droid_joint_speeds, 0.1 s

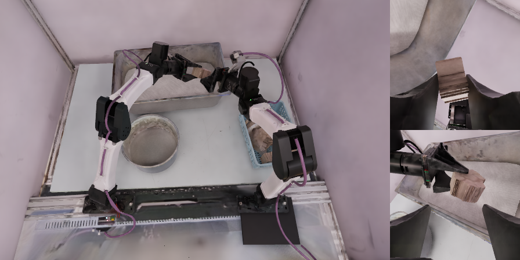R joints 14 95 61 23 -26 21, 454 -102 241, 75 64 -15, 54 -73 -42, 84. L joints -23 136 122 -21 34 -88, 525 -45 205, 42 -78 -47, 50 -23 83, 40. Camera -158 -29 966, 46 -1 -89, -1 -100 1

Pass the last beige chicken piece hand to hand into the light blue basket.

[0.00, 0.00, 0.01, -0.05, -0.02, -0.04, 0.00, 0.00, 0.01, 0.02, 0.03, 0.01, 0.00, 0.65]
